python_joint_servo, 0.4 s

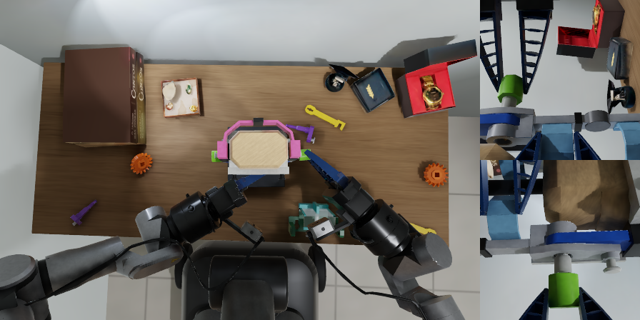R joints 15 -39 18 -108 -153 31 49, 343 -110 200, 70 71 0, 0 0 100, 20. L joints -27 46 -78 -99 -122 34 24, 319 -35 157, 52 -85 0, 0 0 -100, 22. Camera 292 5 858, 6 4 -100, 1 -100 -4
right.servo_j([0.270, -0.684, 0.317, -1.878, -2.666, 0.534, 0.859])
right.gripper.move(0.020)
left.servo_j([-0.466, 0.804, -1.358, -1.729, -2.130, 0.593, 0.426])
left.gripper.move(0.022)

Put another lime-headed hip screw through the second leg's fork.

right.servo_j([0.269, -0.691, 0.312, -1.872, -2.671, 0.545, 0.864])
right.gripper.move(0.008)
left.servo_j([-0.466, 0.804, -1.358, -1.729, -2.130, 0.592, 0.426])
left.gripper.move(0.007)
